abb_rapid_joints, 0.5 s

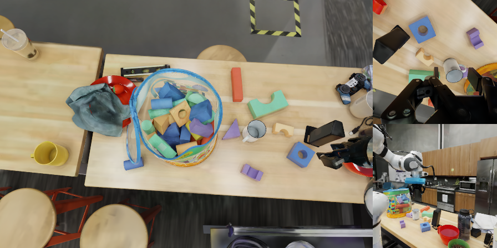R joints 9 -43 -15 -157 1 126 -31, 365 -4 289, 16 16 -97, -46 89 7, 53. Camera 274 421 992, 26 -1 -97, -3 -100 0
MoveAbsJ [8.9,-42.7,-14.7,-157.3,0.6,125.6,-30.6], vmax, fine, tool0;
g_MoveTo 53.2;

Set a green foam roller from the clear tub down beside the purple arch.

MoveAbsJ [17.3,-38.7,-14.0,-152.3,5.5,124.7,-35.1], vmax, fine, tool0;
g_MoveTo 52.8;
